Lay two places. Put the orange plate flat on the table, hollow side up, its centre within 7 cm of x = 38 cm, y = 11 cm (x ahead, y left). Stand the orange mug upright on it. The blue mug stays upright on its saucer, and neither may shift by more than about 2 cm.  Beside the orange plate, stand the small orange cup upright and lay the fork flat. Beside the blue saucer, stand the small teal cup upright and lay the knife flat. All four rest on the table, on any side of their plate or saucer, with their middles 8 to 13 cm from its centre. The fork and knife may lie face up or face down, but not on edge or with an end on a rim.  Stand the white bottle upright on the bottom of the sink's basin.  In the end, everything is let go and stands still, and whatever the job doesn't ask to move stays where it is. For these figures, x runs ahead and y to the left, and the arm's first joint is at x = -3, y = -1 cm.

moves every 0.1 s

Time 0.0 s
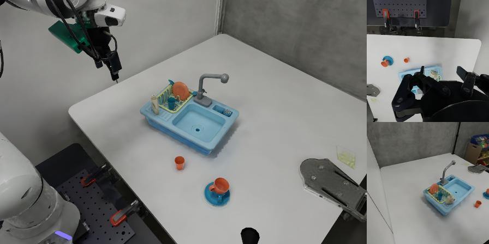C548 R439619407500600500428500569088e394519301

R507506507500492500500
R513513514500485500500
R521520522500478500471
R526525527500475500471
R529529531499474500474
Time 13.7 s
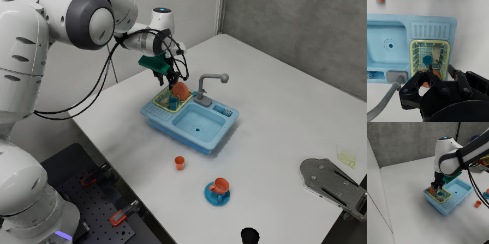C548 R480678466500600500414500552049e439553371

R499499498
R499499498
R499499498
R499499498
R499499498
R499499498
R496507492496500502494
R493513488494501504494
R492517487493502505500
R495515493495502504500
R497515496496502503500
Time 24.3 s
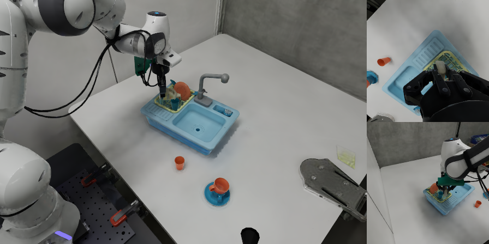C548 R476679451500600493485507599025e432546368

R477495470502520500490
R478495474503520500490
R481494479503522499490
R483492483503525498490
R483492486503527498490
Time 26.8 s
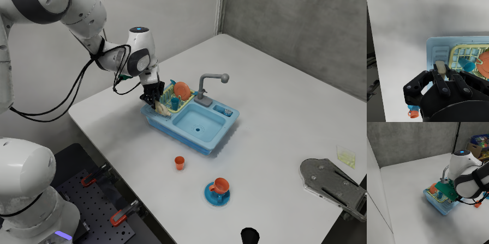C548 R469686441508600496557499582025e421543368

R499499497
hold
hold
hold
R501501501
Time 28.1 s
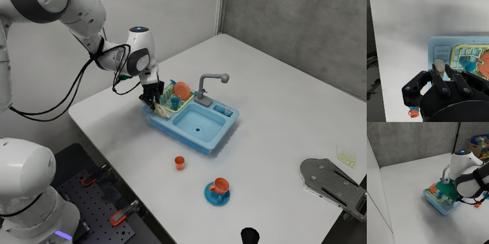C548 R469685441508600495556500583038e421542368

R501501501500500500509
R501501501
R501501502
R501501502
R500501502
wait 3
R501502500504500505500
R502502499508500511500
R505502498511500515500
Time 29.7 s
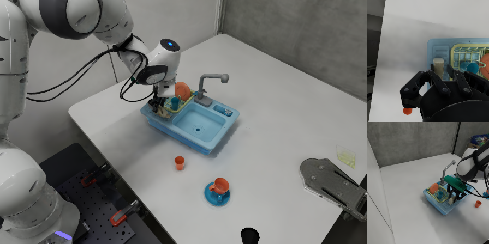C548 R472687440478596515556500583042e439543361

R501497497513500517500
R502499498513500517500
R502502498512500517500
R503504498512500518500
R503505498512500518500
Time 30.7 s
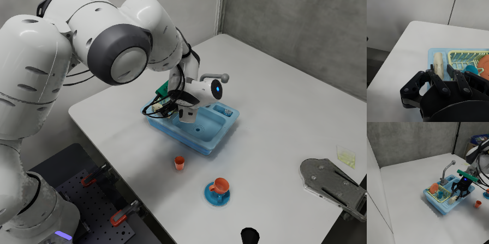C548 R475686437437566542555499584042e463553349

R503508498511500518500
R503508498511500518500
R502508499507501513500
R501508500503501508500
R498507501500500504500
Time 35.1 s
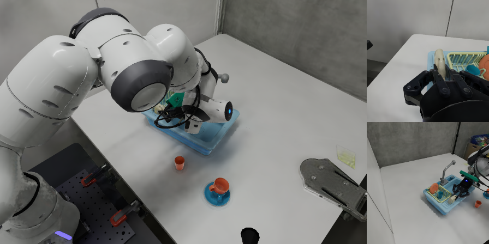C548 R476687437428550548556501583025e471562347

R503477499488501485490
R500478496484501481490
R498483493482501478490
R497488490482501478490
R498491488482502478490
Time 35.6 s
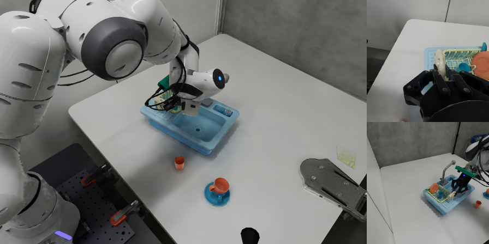C548 R479681439445574537558502582025e459549350

R499493487482502479490
R502494487482502479490
R504494487482502479490
R507494488482502479490
R510494488482502479490
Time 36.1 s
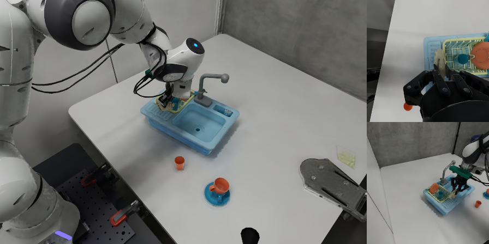C548 R481679438467592521560504580025e446541354

R517493488483503480490
R523492488483503480490
R533494486484502481490
R541495487484502482490
R538498490487501486490
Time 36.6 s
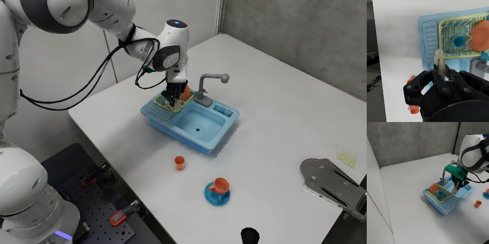C548 R492674434497600500564502577025e436539359

R536507491486501486490
R534517492484501485490
R530528493481502482490
R526535495480502481490
R522541496479502480490
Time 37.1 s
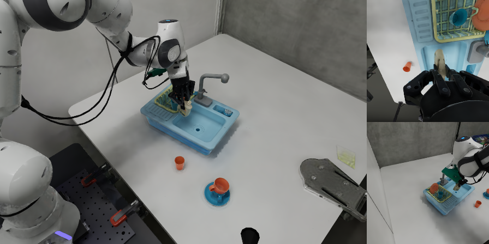C548 R503678431520596482567500574025e431545367

R521543497479501480490
R517533498484501486490
R516531498486500488490
R516527497488500490490
R516525495488500490490
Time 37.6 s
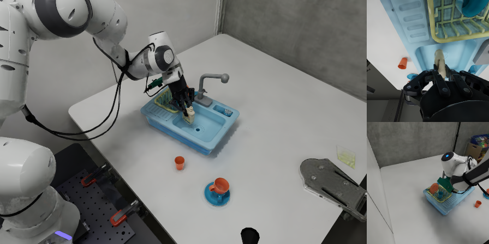C548 R507688431537587467568499573025e425557378

R513525495489501491490
R510520496491500494490
R507518497493500497490
R506516497495499499490
R505516496495500500490
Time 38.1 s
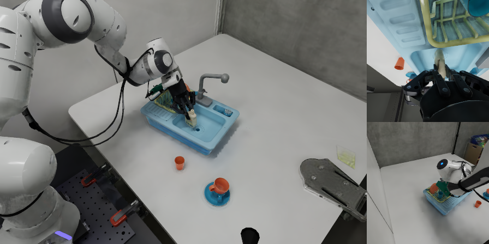C548 R509692432543582462569498572025e424564383

R504517495496500500490
R503518495496500500490
R503518495496499500490
R503515495496499501490
R502513496496499501490
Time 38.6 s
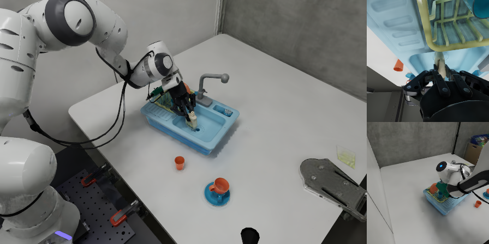C548 R509695431543581461569498572025e424567384

R502511496497499501490
R502510496497499501490
R502509495497499501490
R502509495497499501490
R502508496497499501490
R502506497
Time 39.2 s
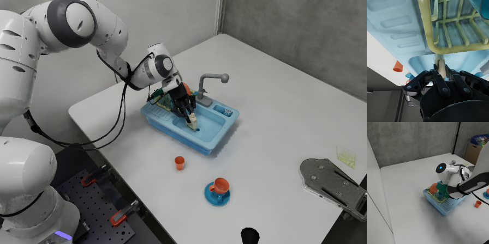C548 R510697431544580460569499572025e424568384

R501503498
hold
hold
R498499501
R498500501
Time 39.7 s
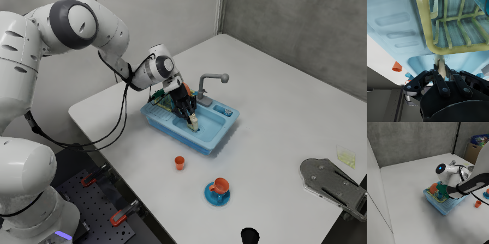C548 R510698430544580459569500573025e424569385

R497500500
R498499499
R498499499
R499499499
R499499499
R499499499
R499499499500500501520
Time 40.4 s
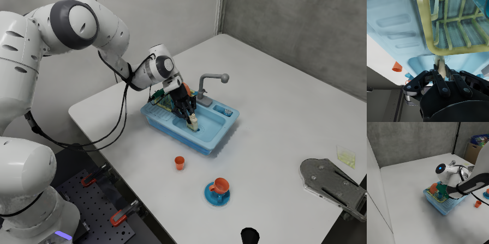C548 R510698430543580459568500573025e425569385

R499499499500500501520
R499499499500501500520
R499498499500501500511
R498499500
hold
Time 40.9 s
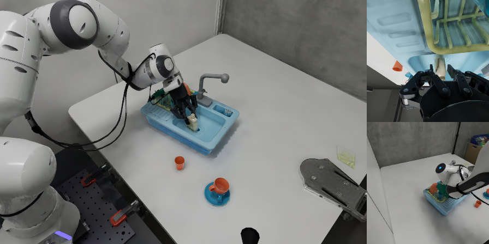C548 R510697430543580459568501573045e425569384

hold
hold
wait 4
R490482510501501501500
R481464520502501502500
R475454528507502509500
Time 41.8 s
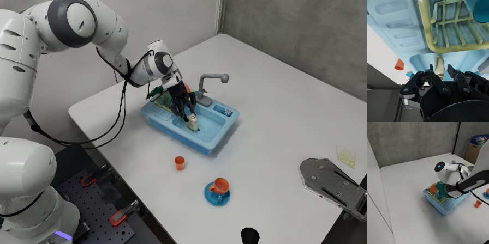C548 R508693433542581459569501572045e425566383

R472451531511503515500
R477458528514504520500
R483466523515504522500
R488473522515504523500
R488478525515504523500
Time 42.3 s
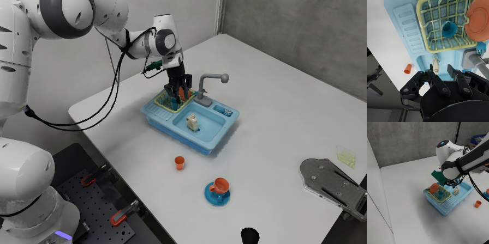C548 R499678444519594473573505568045e429555376

R488482534515504522477
R488485541515504522477
R492491535511502516481
R496498538510502515491
R498504543510502515500
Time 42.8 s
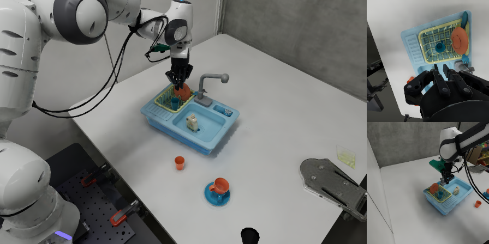C548 R495670454496599487574511566022e437553372

R500509541509502514500
R504515544511503516500
R507519544512503517500
R508519535510502514500
R510520533510502514500
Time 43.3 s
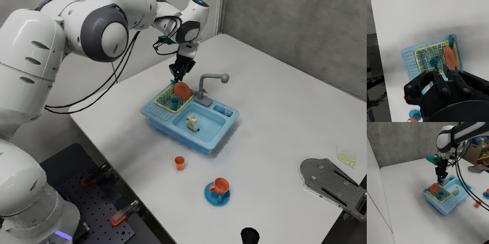C548 R493670468475597501574518565022e446564373

R508520531510502513500
R506520531510502513500
R506519524507502510500
R506518521506502508500
R505518519505501508500
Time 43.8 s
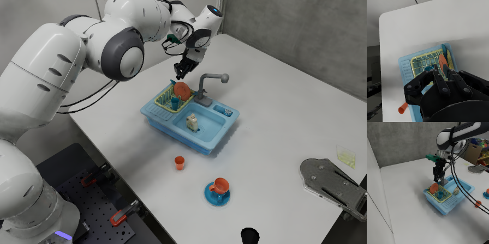C548 R495672475463592511573522564022e453574374

R503517518505501507500
R503517517505501507500
R503518516505501506500
R503518515505501506500
R503518514505501506500
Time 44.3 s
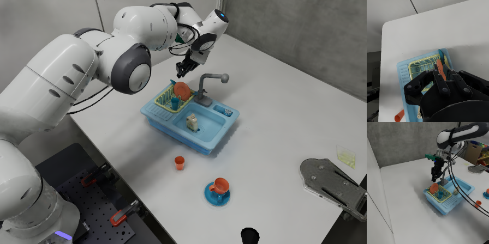C548 R495672479456589516573524564022e456583374

R502517511504501505500
R502516508503501503500
R501515506
R499514504
R499513503
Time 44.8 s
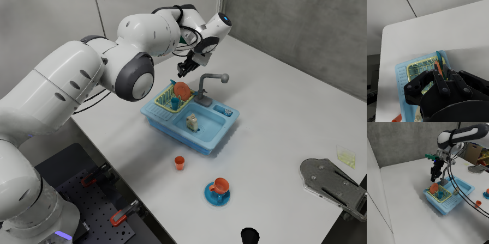C548 R496673482454587519573525564022e457588374

R499514503e500518503
R499513502
R500511501
R501506500
hold
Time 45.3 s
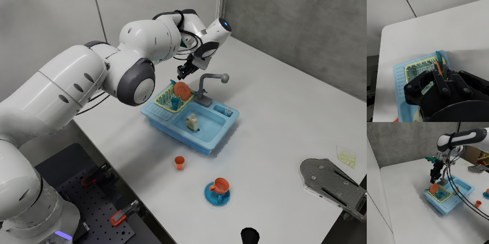C548 R496677482452586520572525564022e457592375

R501498500
R500497500
R499498499
hold
R500500498
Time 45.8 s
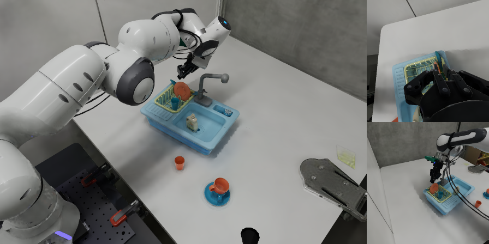C548 R496677483453586520572525565022e457592375

R500500498
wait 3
R493508501
R489515503499500501500
R486520505e496512504
R489519507
R491518507
R494516508501501499500
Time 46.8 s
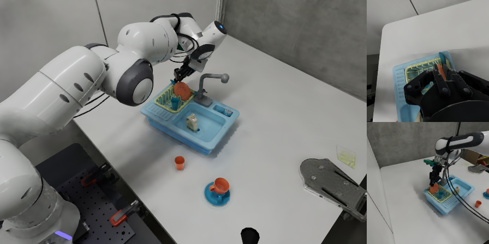C548 R491682482451586517571527565022e456594376

R495515507501501499500e498513503
R496513507e498513502
R496513507e498514502
R496513507501501499500e498514502
R496513507e498515502
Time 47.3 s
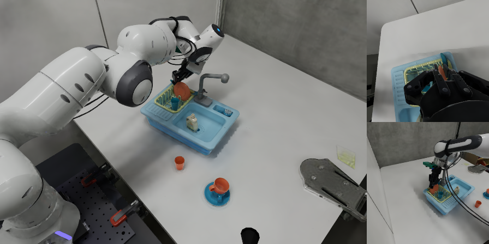C548 R489685483451586516570528565022e455595377

R497511507e498515502
R499508507e499514501
R501506507e499512501
R502505506e500512500
R502504506e500512500
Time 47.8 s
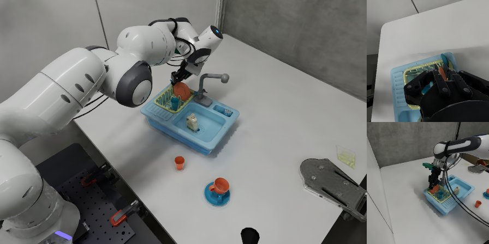C548 R488687483451586516570528565022e455596377

R502504506e500512500
R501504505e500511500
R500503504e500511500
R500502502e500510500
Re500509500
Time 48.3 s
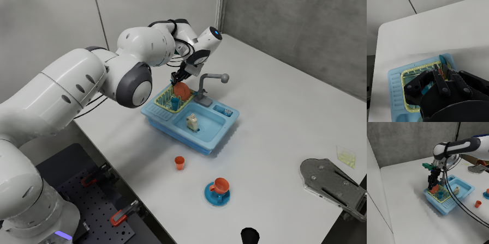C548 R488688485452586518571527565022e455597377

Re500509500
Re500509500
Re500509500
Re500509500
R501500500499500500478e500509500
R501500499499500500478e500509500
R501501499499499500482
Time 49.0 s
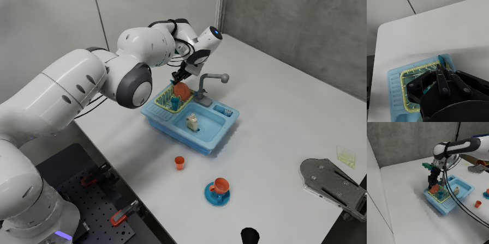C548 R488688485452586518571526565006e455597377

R500501498499499501492
R500501498
R501502499
R501502499
R501502499
